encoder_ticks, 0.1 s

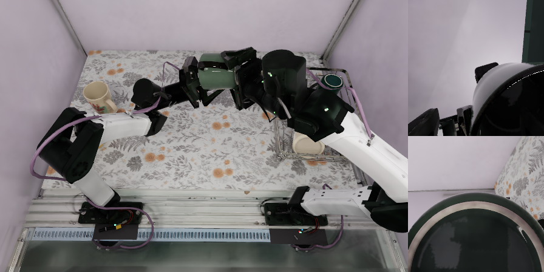R joints 54 65 80 -34 18 91, 253 -58 401, 79 53 -31, -20 -25 -95, 87. L joints -36 93 48 75 45 -113, 271 -31 352, 10 -93 36, -2 36 93, 61. Camera -186 7 846, 50 -1 -87, 1 -100 1
2663,2786,2954,1663,2254,3078,87,1643,3103,2598,2903,2557,759,61

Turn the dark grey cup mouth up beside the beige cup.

2668,2774,2951,1723,2245,3087,46,1642,3114,2600,2884,2548,786,21
